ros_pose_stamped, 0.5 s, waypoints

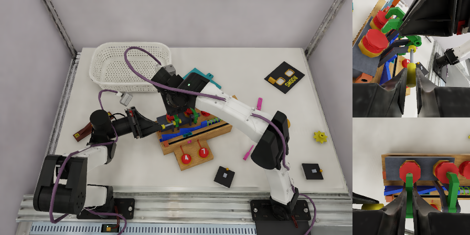R 301 70 183, 50 20 -84, 37 -93 0, 10. L 247 122 166, 37 -93 0, -66 -26 71, 13. Camera -182 46 958, 50 1 -86, 1 -100 -1
right_pose: {position: {x: 0.3013, y: 0.0703, z: 0.1827}, orientation: {x: -0.943, y: -0.179, z: -0.277, w: 0.053}}
right_gripper: {position: 0.0098}
left_pose: {position: {x: 0.2473, y: 0.1220, z: 0.1662}, orientation: {x: 0.692, y: -0.144, z: 0.388, w: 0.591}}
left_gripper: {position: 0.0133}

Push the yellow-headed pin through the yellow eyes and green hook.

right_pose: {position: {x: 0.3023, y: 0.0719, z: 0.1763}, orientation: {x: -0.942, y: -0.179, z: -0.277, w: 0.054}}
right_gripper: {position: 0.0000}
left_pose: {position: {x: 0.2474, y: 0.1220, z: 0.1664}, orientation: {x: 0.692, y: -0.145, z: 0.388, w: 0.591}}
left_gripper: {position: 0.0000}
